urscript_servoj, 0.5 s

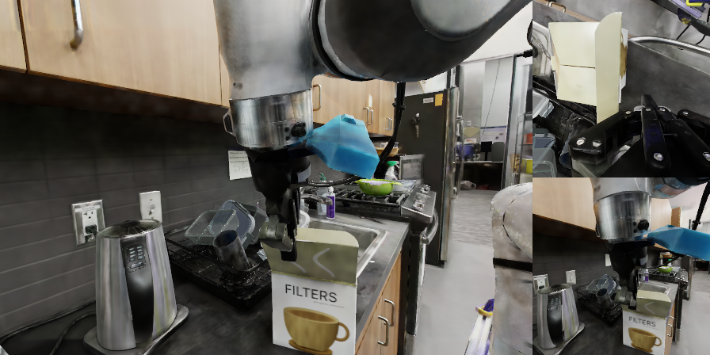R joints 16 -26 39 -134 0 106 21, 255 311 242, 15 -27 -95, -46 83 -31, 0. Camera 41 542 387, 74 -66 -11, -67 -74 -3
servoj([0.2730, -0.4580, 0.6885, -2.3397, -0.0033, 1.8444, 0.3749])
rq_move(255)

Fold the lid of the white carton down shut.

servoj([0.2750, -0.4560, 0.6955, -2.3515, 0.0003, 1.8613, 0.3955])
rq_move(254)
